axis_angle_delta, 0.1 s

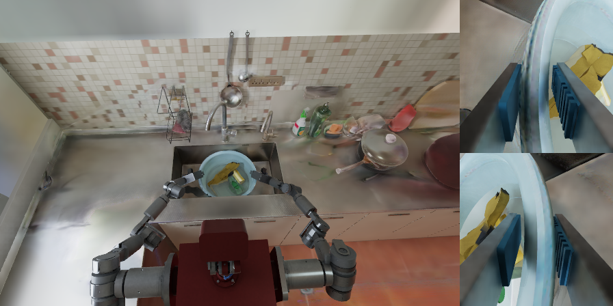R 621 -196 121, 66 42 -62, -2 -82 -58, 24. L 625 133 125, 58 -46 -67, 1 -82 57, 24. Camera -97 -2 1413, 56 -3 -83, -5 -100 1

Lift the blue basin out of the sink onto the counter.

right position: 0.1 0.1 0.6; rotation: -0.10 -0.85 0.52 1.1; gripper: 2.1
left position: 0.0 -0.2 0.5; rotation: -0.71 -0.68 -0.20 1.9; gripper: 2.0
